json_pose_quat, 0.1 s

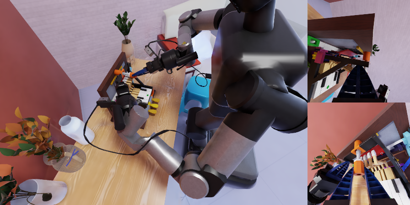R 433 -12 312, 87 34 -36, -2 -71 -71, 27. L 489 64 305, 54 -80 -26, 14 -21 97, 0. Camera 220 458 796, 13 -55 -83, -97 -22 -1
{"right": {"position": [0.433, -0.012, 0.312], "rotation": [0.328, -0.800, 0.199, -0.462], "gripper": 0.027}, "left": {"position": [0.489, 0.064, 0.305], "rotation": [0.584, 0.758, 0.231, 0.177], "gripper": 0.000}}

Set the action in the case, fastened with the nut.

{"right": {"position": [0.438, -0.012, 0.313], "rotation": [0.327, -0.800, 0.199, -0.462], "gripper": 0.000}}
